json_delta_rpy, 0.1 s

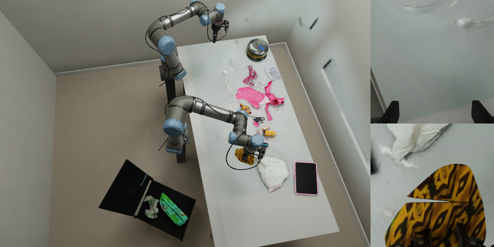R 416 -612 240, 1 -1 -100, -57 -82 0, 32. L 406 376 299, -1 0 -100, -28 -96 0, 88. Camera -65 -995 1866, 6 39 -92, 99 -16 0

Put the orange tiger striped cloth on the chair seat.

{"right": {"position": {"x": -33.8, "y": -28.5, "z": 1.5}, "rotation": {"roll": -0.1, "pitch": 0.0, "yaw": -0.3}, "grip": 0.00}}
